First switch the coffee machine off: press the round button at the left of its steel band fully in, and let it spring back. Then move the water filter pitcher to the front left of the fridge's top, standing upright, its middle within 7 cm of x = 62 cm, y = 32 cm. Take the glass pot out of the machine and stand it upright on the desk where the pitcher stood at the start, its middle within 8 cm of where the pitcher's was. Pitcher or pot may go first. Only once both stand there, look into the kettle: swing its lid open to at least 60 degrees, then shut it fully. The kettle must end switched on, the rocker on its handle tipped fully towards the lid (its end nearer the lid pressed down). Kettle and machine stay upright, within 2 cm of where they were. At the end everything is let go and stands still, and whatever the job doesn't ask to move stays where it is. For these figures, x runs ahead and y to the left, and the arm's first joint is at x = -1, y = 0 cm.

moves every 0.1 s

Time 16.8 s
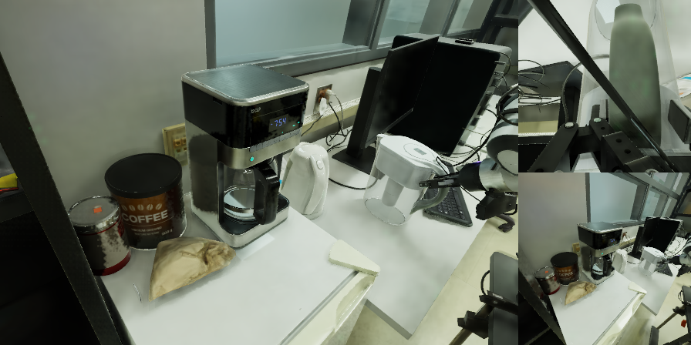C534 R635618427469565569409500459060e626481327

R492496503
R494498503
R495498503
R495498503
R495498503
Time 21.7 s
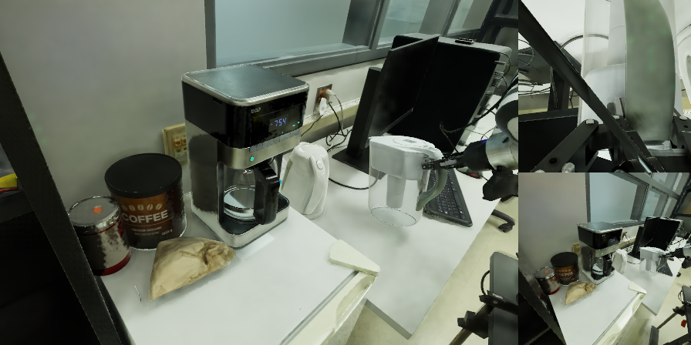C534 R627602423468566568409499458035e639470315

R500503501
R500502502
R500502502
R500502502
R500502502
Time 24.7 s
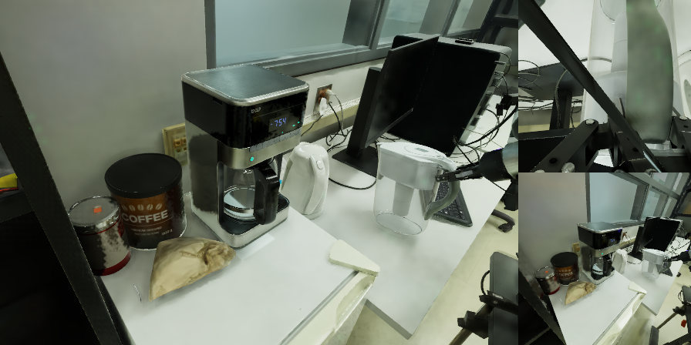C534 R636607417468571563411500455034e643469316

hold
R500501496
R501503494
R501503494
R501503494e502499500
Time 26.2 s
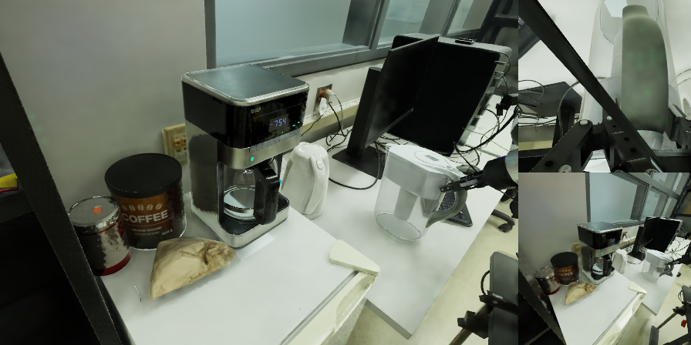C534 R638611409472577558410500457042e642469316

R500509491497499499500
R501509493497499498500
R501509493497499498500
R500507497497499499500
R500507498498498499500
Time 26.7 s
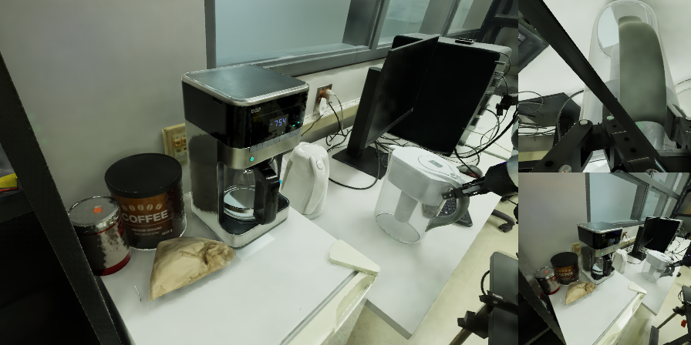C534 R639614405474579555410500457042e641469316

R500508498498498499500
R501509498497498499500
R501509497497499498500
R500508499
R501507500
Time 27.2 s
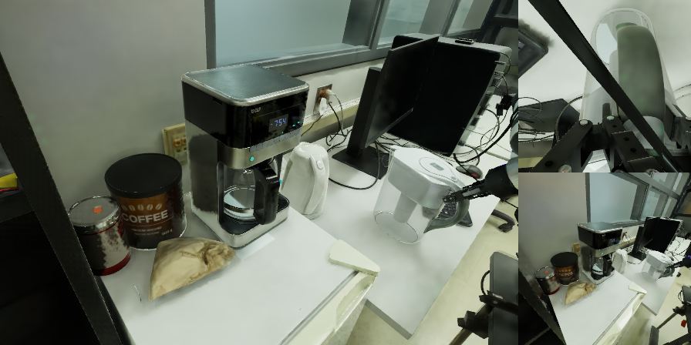C534 R639616404474581553410500457042e640470316

R501506500
R501505500
R501504501
R501504501
R501504501
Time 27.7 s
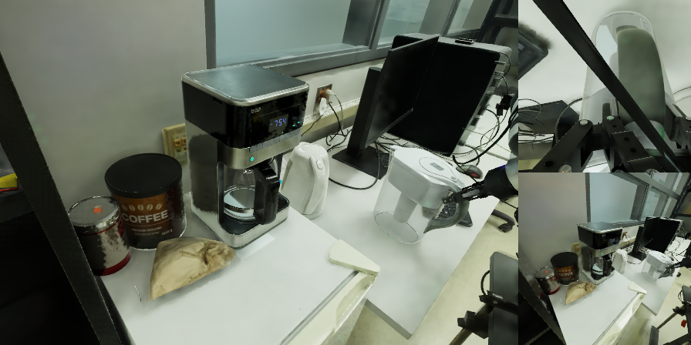C534 R639616404475581553410500457042e639470316

R501503501
R501502501
hold
hold
hold
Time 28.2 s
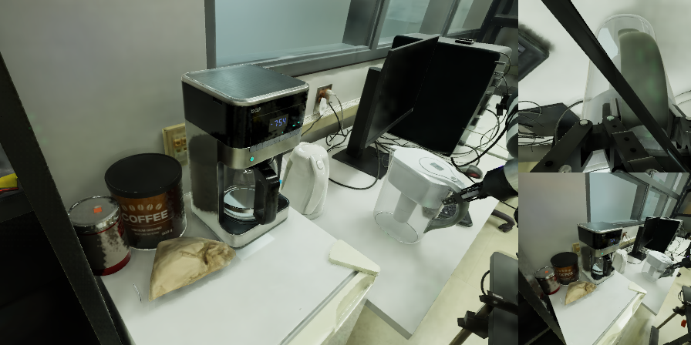C534 R639617404476582552410501456042e638471317

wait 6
R497500503
R496501505
R496501506
R497502505
R497501505
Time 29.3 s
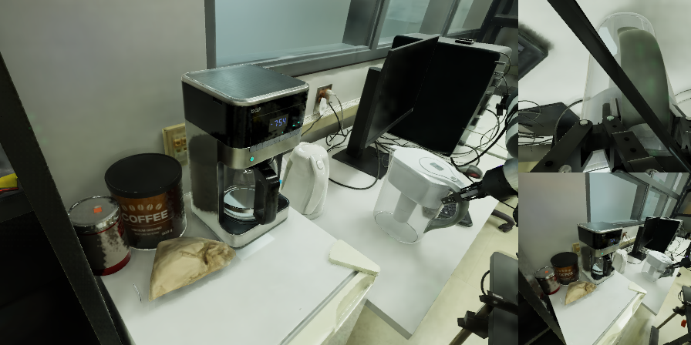C534 R639617404475582552410500456042e638471317

R497501505
R497501505
R498501505
R498501505
R498500505
R498500504
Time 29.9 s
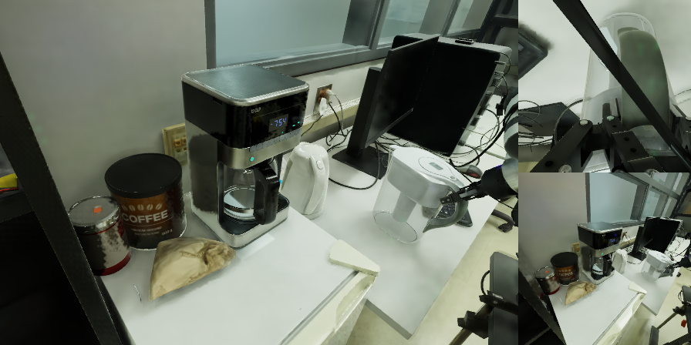C534 R638618405475582552410501456042e637471317

R499500503
hold
hold
hold
hold
hold
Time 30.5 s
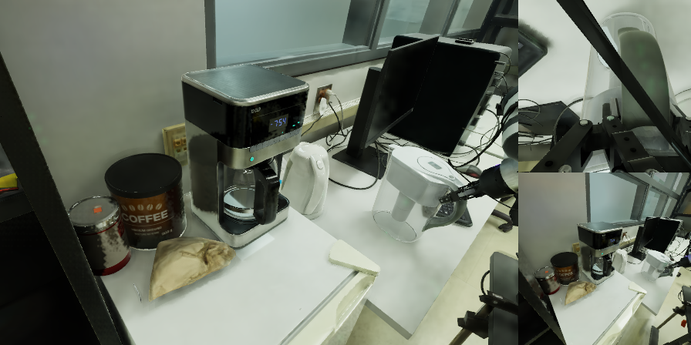C534 R638618406475581552410501456042e636472318

R500499499500500501460
R500499499500500501460
R500499499500500501461
R500500498500500500466
R500500498500500500466
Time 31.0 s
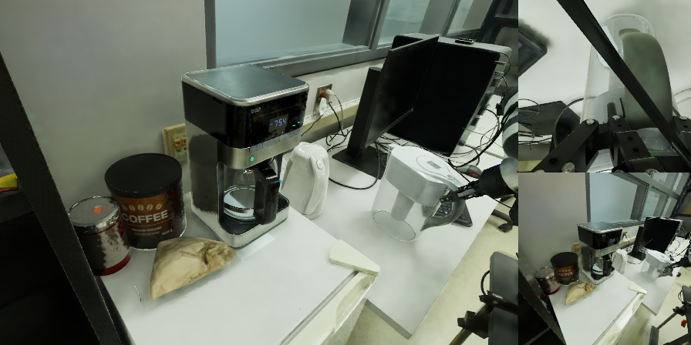C534 R638618406475581552410501456034e636472318

R500500498500500500466
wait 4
R499496498
R498493498
R496485499500499500490
R494477499500498500490
R491467499500496500490
R488460500500494501490
R488464502501496502490
R490470504502498504490
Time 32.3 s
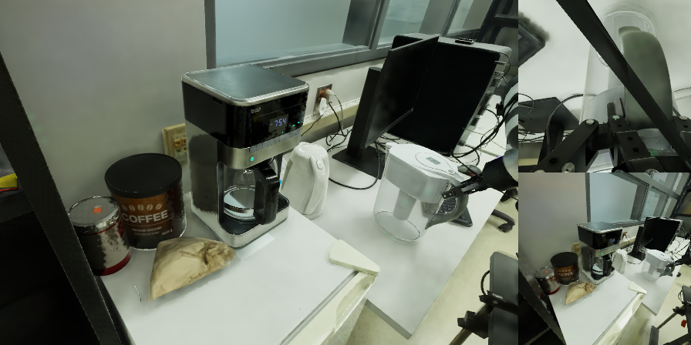C534 R636612405474583550412502452034e644468315

R493477504502499504490
R496483504
R497485504
R497486505
R497487505
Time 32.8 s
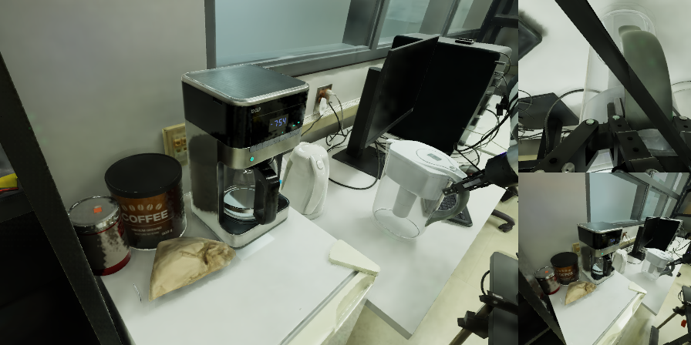C534 R636609405472582550413500451034e648467314

R497489505
R497492504
R498496504
R499499503
R500501502
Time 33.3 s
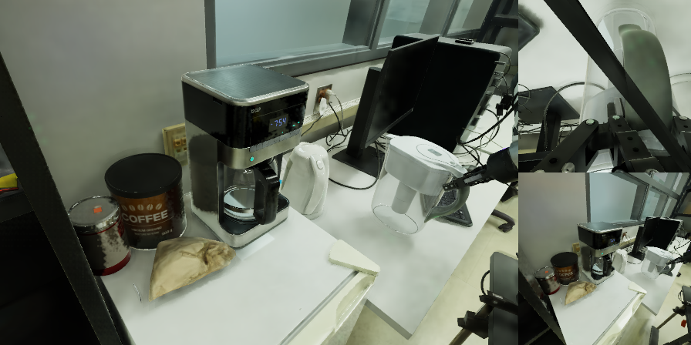C534 R635607405471581551413499451034e652466313

R501502502
R501502502
R501502502
R501502502
R501502501
R501502501
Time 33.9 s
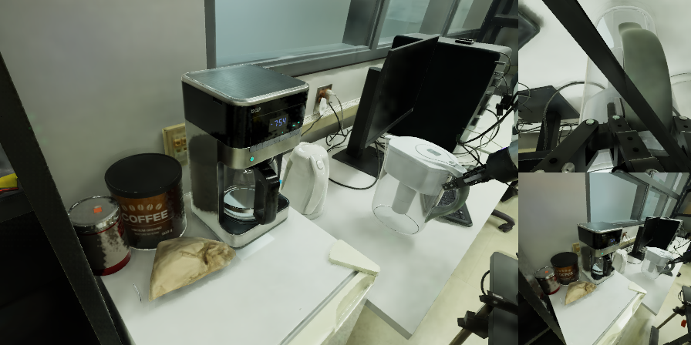C534 R635606406471581551413500451034e652466313

R501502500
hold
hold
hold
hold
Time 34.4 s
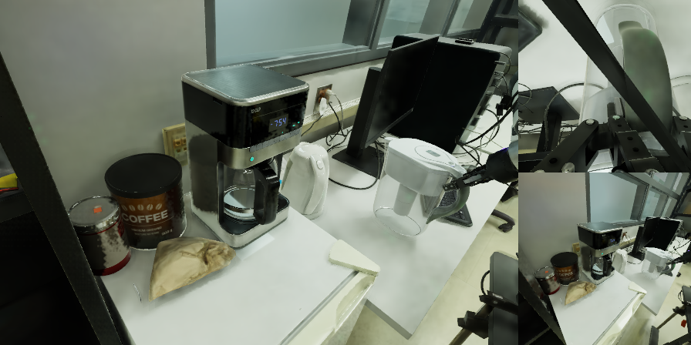C534 R635607406472581551413501451034e651466313

hold
hold
hold
hold
hold
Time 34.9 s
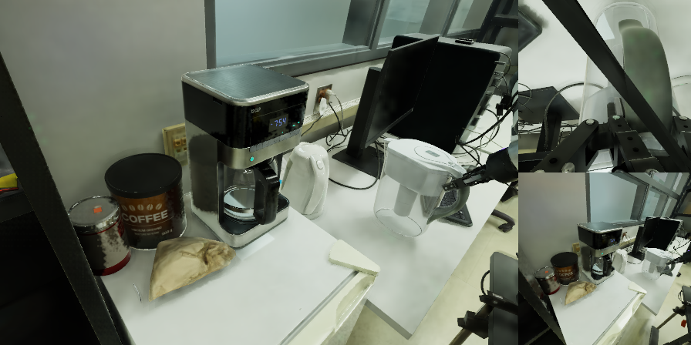C534 R635607406472581551413501451034e651466313

hold
hold
hold
hold
hold
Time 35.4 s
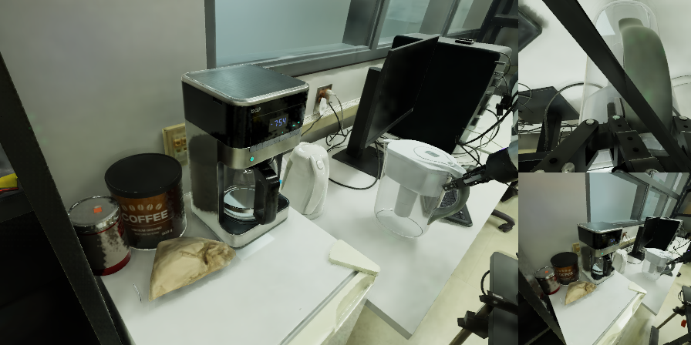C534 R635607406472581551413501451034e651466313

hold
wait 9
R496498500500497500490
R492497499499494499490
R486494498499488499490
R481491497498483499490
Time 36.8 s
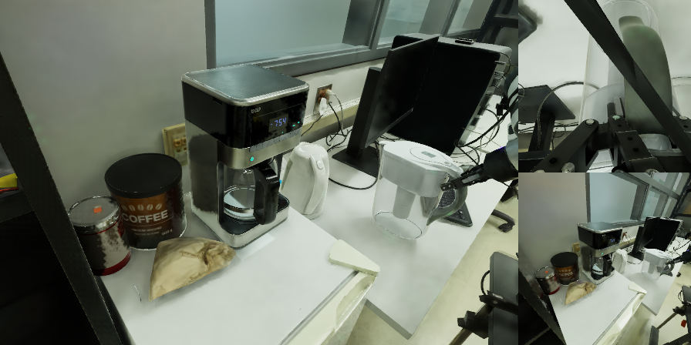C534 R633607406470582549415501447034e651466313

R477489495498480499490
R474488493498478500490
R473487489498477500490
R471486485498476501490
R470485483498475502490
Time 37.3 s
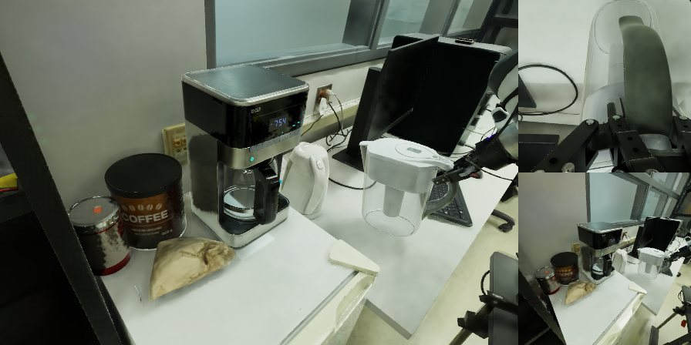C534 R625602406461584538434504425034e657465311

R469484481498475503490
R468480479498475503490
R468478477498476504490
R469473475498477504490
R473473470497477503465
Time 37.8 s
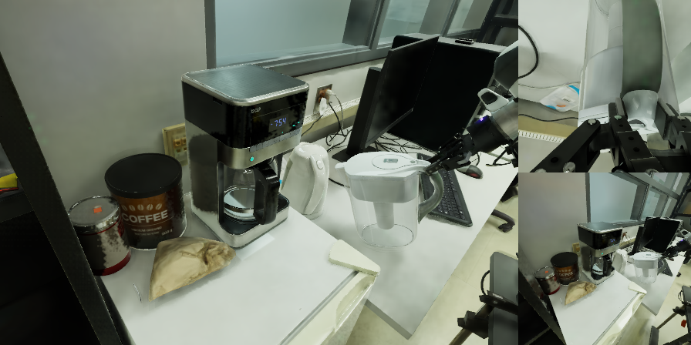C534 R613591405450582527458504409029e669464307

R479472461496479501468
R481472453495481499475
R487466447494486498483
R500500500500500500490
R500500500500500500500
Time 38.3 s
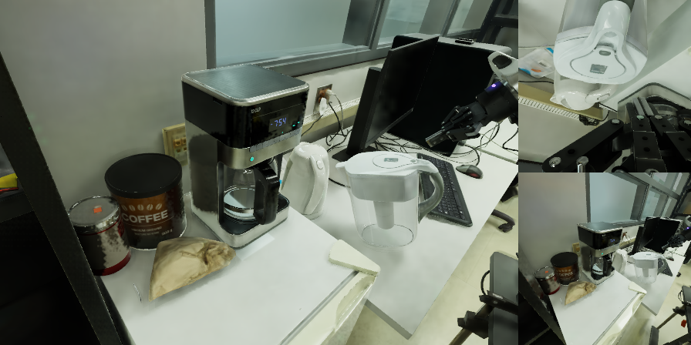C534 R606572402442579522472506404001e682465296

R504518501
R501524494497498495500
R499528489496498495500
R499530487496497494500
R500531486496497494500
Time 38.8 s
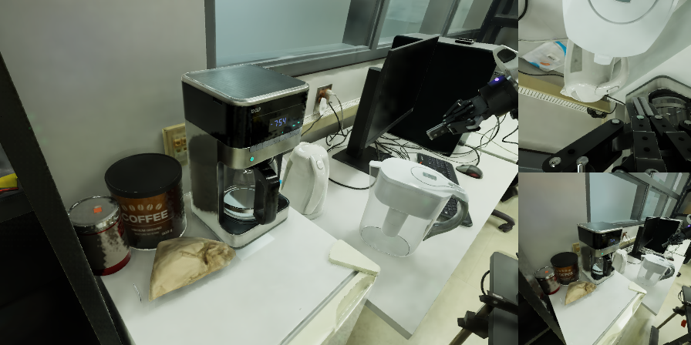C534 R606570405441578524471507405001e683465297

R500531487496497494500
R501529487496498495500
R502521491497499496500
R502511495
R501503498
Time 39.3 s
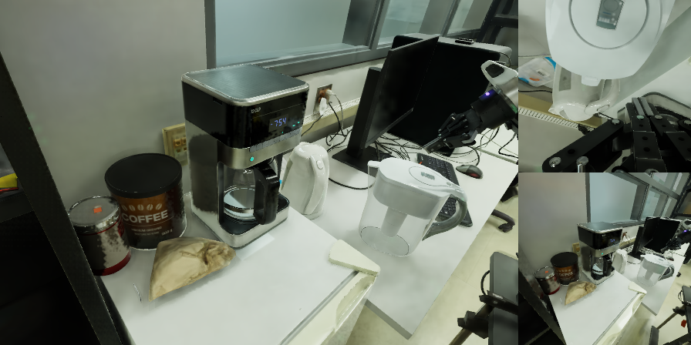C534 R606578402446582519473505404001e679464299

R500498500
R500496500
R500496499
R499496499
R499496499
R499497498501498498536
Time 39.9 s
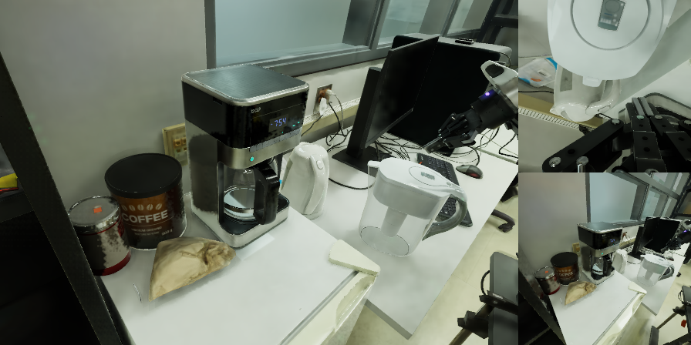C534 R606578402446582520473505404002e678464299

R498498497502495494536
R497501496503491488533
R497503495503489483524
R498506494503488479515
R499510493503487476507
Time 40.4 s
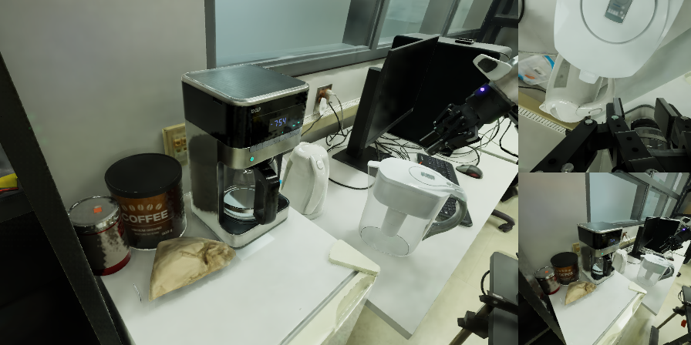C534 R604577401455587520487516402036e677464297

R501513493502487475500
R502515493502487474500
R504515494502488474500
R504515495502488473500
R505516494502489473500
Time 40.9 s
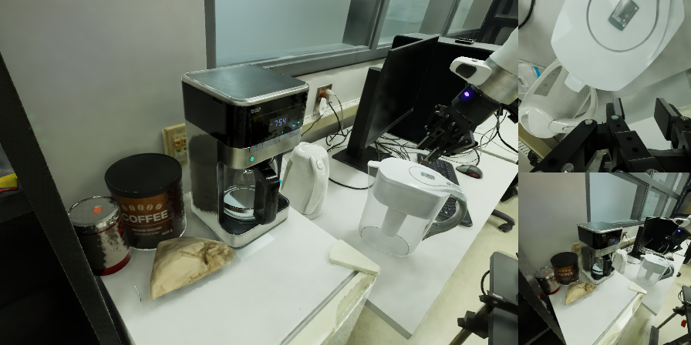C534 R603579397477595520512523404036e671463296

R506516495503489473500
R507517494504489473500
R509518493504489473500
R510519492505489473500
R511520492506489473500
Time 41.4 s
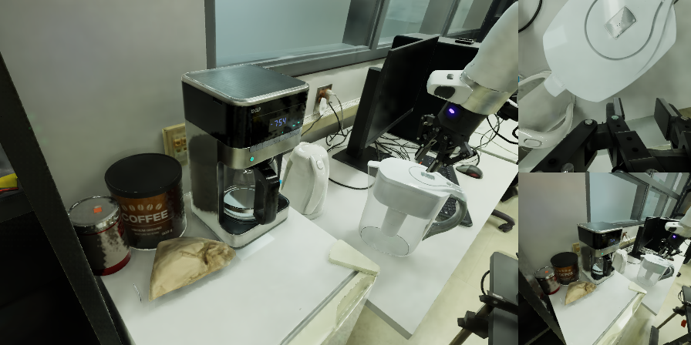C534 R602584392500597525537523410036e666463296

R512522490507489474500
R513523488507489474500
R516527483508489474500
R519531480509489475500
R522534476510490478500
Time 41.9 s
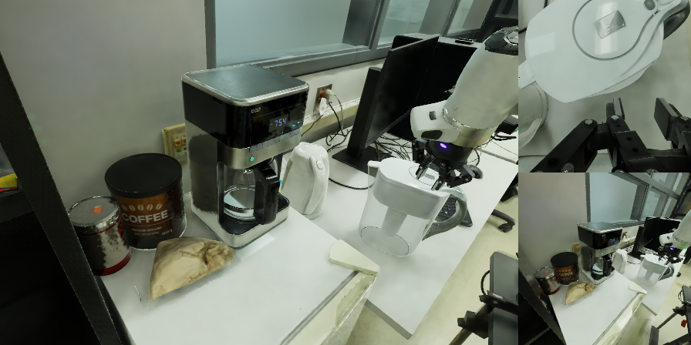C534 R605592385521591537559518422036e660463297

R524536474510491481500
R524534474509493483500
R527533476510493484500
R528532478511492484500
R527531481511492486500
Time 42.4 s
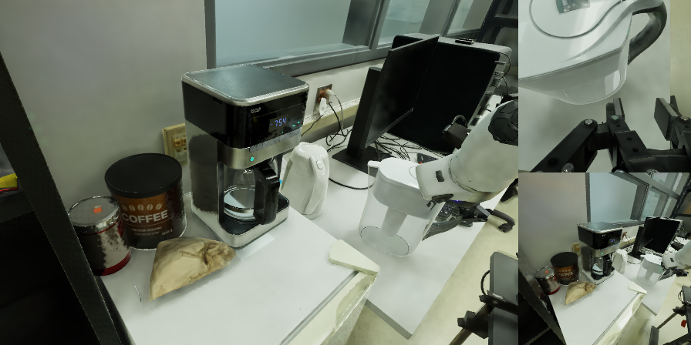C534 R612605374532582548572512432036e656463299

R530531485512490485500
R534530491513488484500
R528523496511491487500
R530521504512490487500
R532518512513488487500
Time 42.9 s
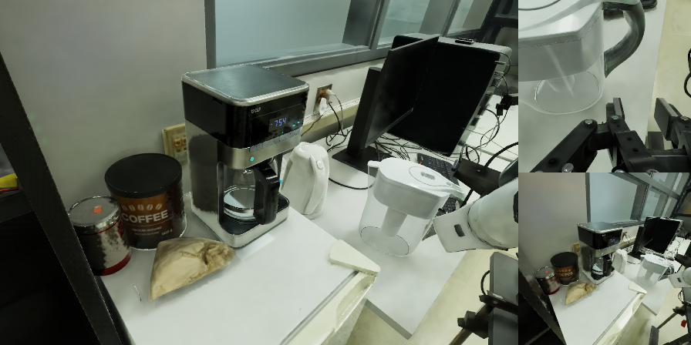C534 R623614369537571560582505443036e650464304

R526514513511490489500
R526512517510491490500
R524508521509492492500
R524506524509492493500
R523506522508493494500
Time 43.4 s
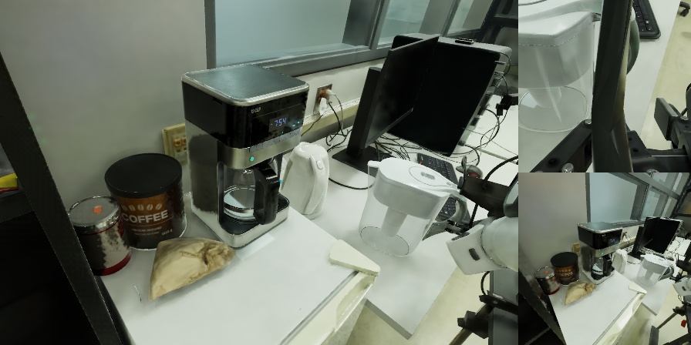C534 R633617374536559572590498456036e644467310

R518504518507495496500
R514503517506496497500
R512502516505497498500
R511502515505497498500
R511502515505498498500
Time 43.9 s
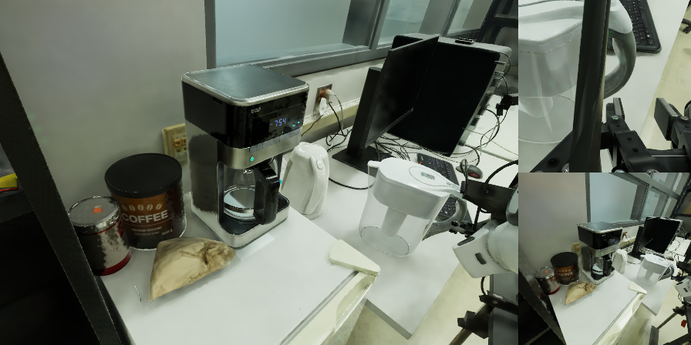C534 R638618377536555575592494461036e642468313

R511502514505498499500
R511502514505498499500
R510501514505498499500
R508501511504498500500
R505501509504499501500
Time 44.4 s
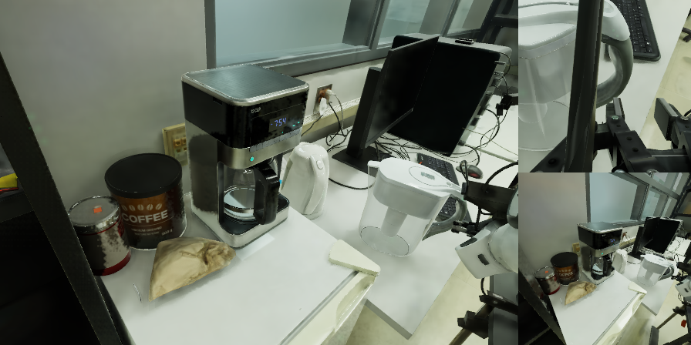C534 R640619380535553577593492463036e642469315

R504501508504500501500
R503500508504500501500
R503500507504500501500
R502501506
R501502504
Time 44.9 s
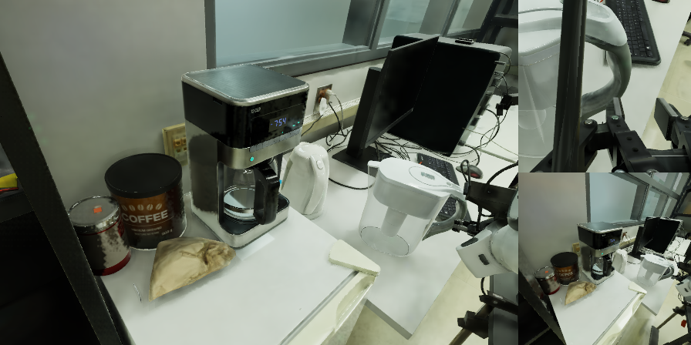C534 R641618381535551579593494463036e641469316

R499501503
R498501502
R497500501
R497500500
hold
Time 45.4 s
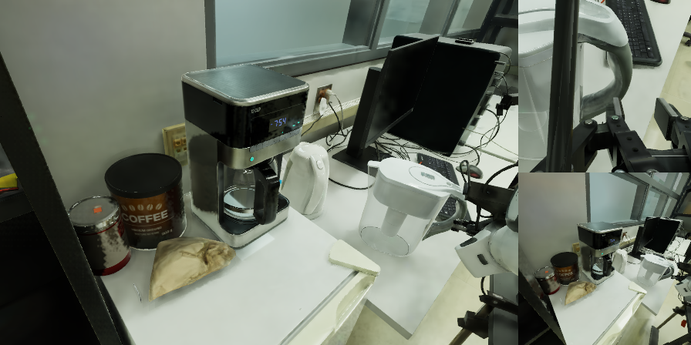C534 R641619382535551579593494463036e640470317

hold
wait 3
R500496506500500502500
R499492512501499504500
R499493519502499504500
R501494522502499505500
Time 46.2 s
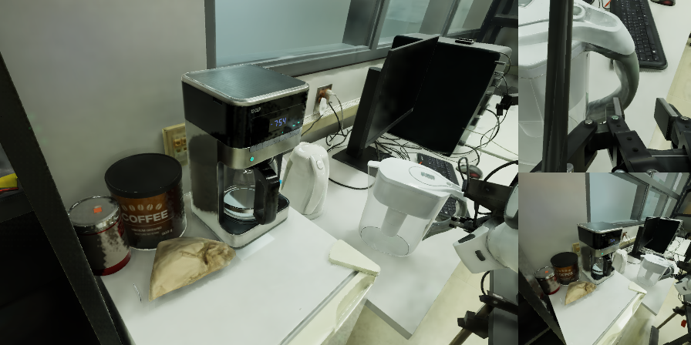C534 R640618385533550580593497464036e641470318

R505500523501500504500
R507505522
R506507514
R505511512
R504513511
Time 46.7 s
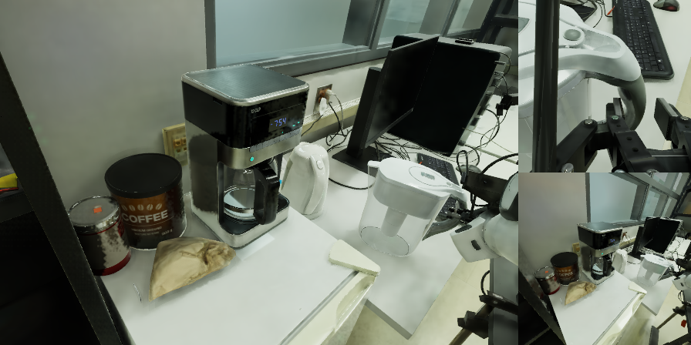C534 R642618391532548582593500464036e642471320

R504513511
R504511508497500501500
R504510507497500501500
R503509507497500501500
R503509507497500501500
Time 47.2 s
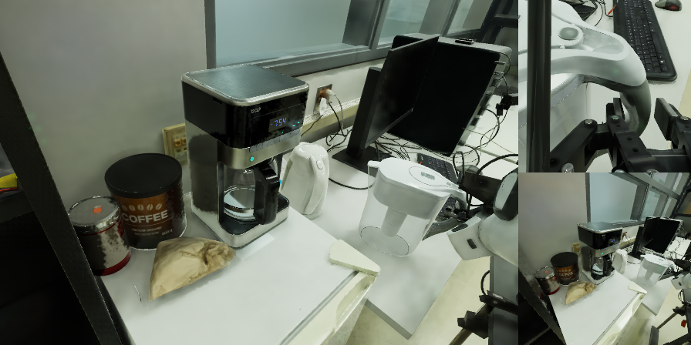C534 R643620395532548582593500464036e640473324

R503510508497500501500
R504510507497500501500
R503509505497500501500
R502507503497500501500
R501505501497500501500
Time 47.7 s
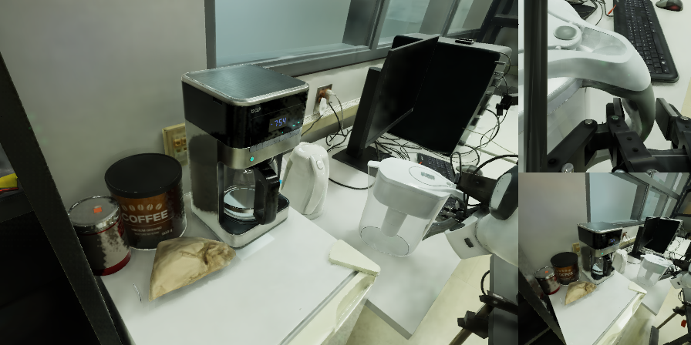C534 R644622397532548582593499464036e639474326

R501504500497500501500
R501504500497500501500
R501504500497500501500
R501503500
hold
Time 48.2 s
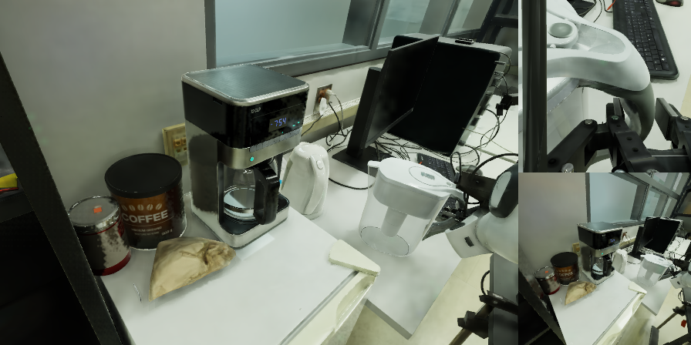C534 R645623397532550581593499464036e639474327

hold
R498500499
R498499499
R498499499
hold
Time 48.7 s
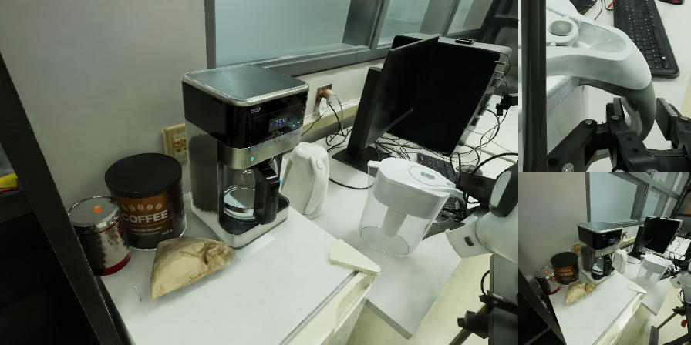C534 R644623397531551580593500464036e639474327

hold
hold
hold
hold
R501499500500501500464
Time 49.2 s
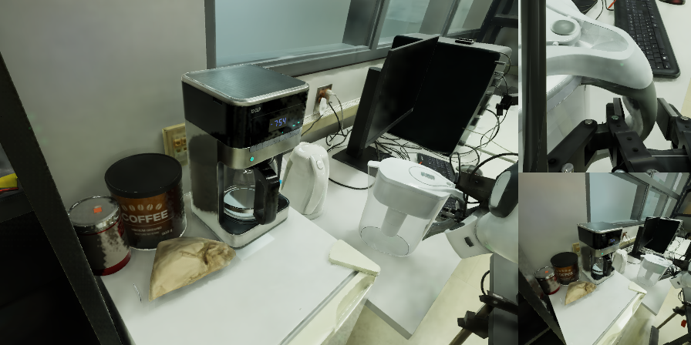C534 R644623397531551581593499464035e639474327

R501499500500501500464
R501499500500501500467
R501499500500501500475
R501499500500501500475
R501499500500501500475
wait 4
R500496499
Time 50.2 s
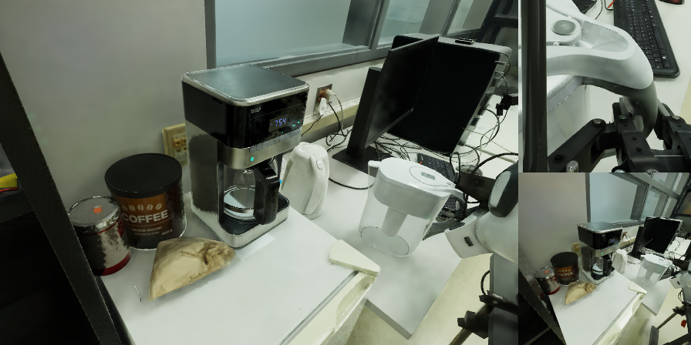C534 R644623397531551580593500464025e639474326

R499492499
R496483498
R493474497
R490464497
R488456497
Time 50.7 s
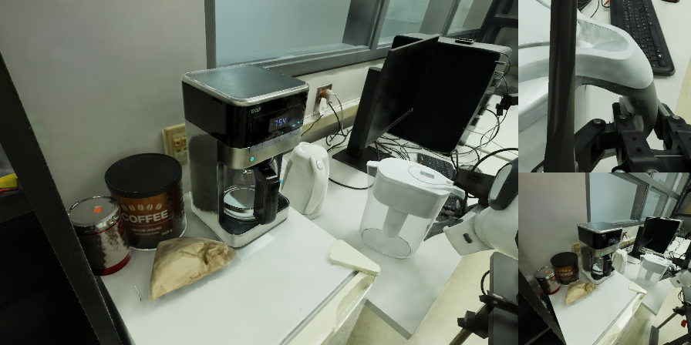C534 R644621396534553578593497462025e640473324

R490460499504498502490
R492466501505498502490
R495474502505498502490
R497480503504499502490
R497482504505499502490
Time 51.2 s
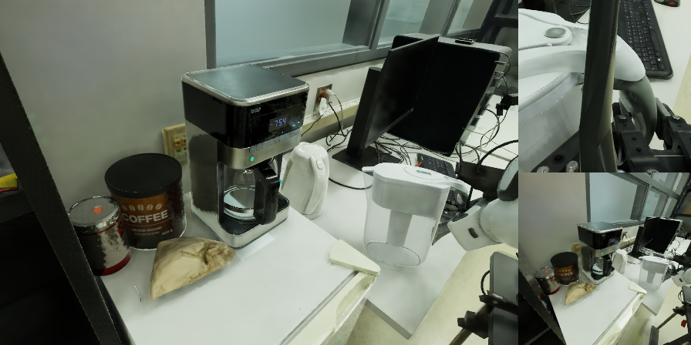C534 R642616394533553578593496464026e645469318

R496482506505500503490
R496483505505499502490
R497486505504499502490
R499490503503500501490
R500495502
